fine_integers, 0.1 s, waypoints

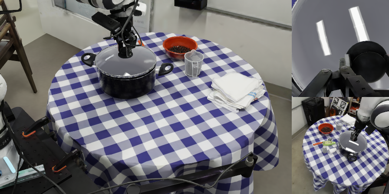R 591 113 161, -1 0 -100, 2 100 0, 45. Camera -136 -839 884, 52 59 -62, 75 -66 0
59128,11251,16086,-280,-31323,23,4506

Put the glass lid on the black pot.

59402,11261,14875,-183,-31401,-68,514
